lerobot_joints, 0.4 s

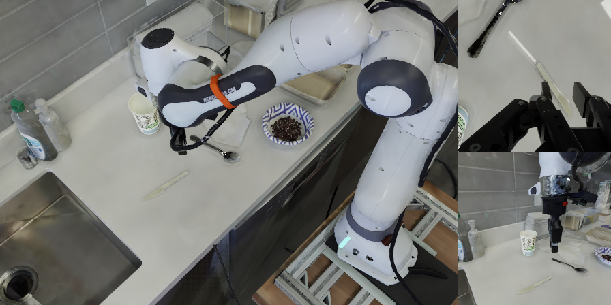R joints 12 0 13 -127 4 123 -26, 447 226 145, -11 1 -99, -75 65 9, 32. Camera -125 633 1177, 38 -39 -84, -71 -70 0
{"j1.pos": 12.2, "j2.pos": -0.2, "j3.pos": 13.1, "j4.pos": -127.5, "j5.pos": 3.9, "j6.pos": 122.5, "j7.pos": -26.5, "grip.pos": 36}

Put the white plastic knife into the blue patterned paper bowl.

{"j1.pos": 13.9, "j2.pos": 5.6, "j3.pos": 14.9, "j4.pos": -129.2, "j5.pos": -1.3, "j6.pos": 133.3, "j7.pos": -40.9, "grip.pos": 36}
